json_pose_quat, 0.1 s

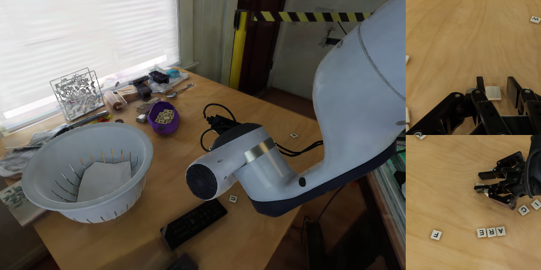R 469 -73 23, -22 -84 -49, -97 25 -1, 34. Camera 478 464 516, 19 -75 -64, -97 -26 2
{"arm": {"position": [0.469, -0.073, 0.023], "rotation": [0.397, 0.527, -0.685, 0.310], "gripper": 0.034}}

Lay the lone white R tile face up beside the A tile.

{"arm": {"position": [0.470, -0.071, 0.012], "rotation": [0.397, 0.522, -0.691, 0.303], "gripper": 0.033}}
